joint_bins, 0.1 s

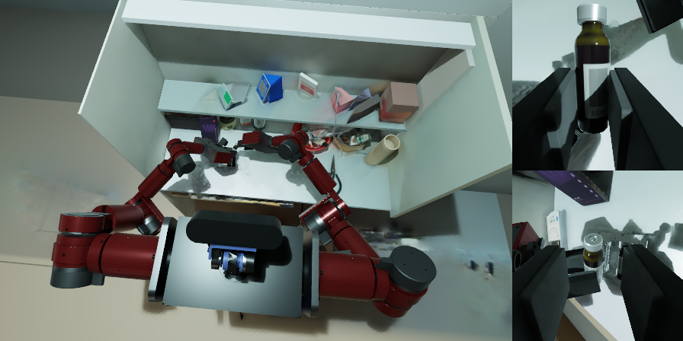R joints 149 -115 55 47 47 -64 -142, 482 43 134, 16 75 -64, 14 -66 -74, 30. L joints -106 -97 134 -103 -19 76 -19, 461 95 100, 31 -63 -72, -57 -72 39, 17. Camera -30 -34 1184, 36 2 -93, 9 -100 2

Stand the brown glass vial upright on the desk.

131 127 129 124 131 127 126 99 129 128 128 127 128 126 129 43
